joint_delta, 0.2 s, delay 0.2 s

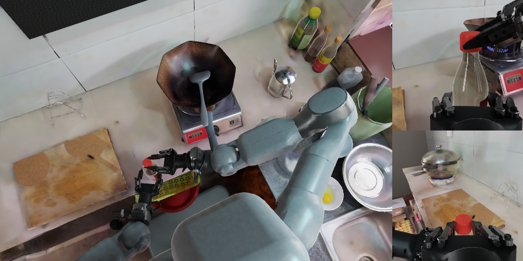R joints 34 34 -103 129 74 8 17, 391 49 268, 44 80 -41, 87 -50 -2, 32. L joints 26 -31 63 -123 -49 -4 -44, 394 47 165, 80 -47 -37, -51 -86 0, 64. Camera 93 -4 1312, 30 -15 -94, -45 -90 0

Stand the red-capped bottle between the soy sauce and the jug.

R500499498499499500499468 L500500500500500500500525
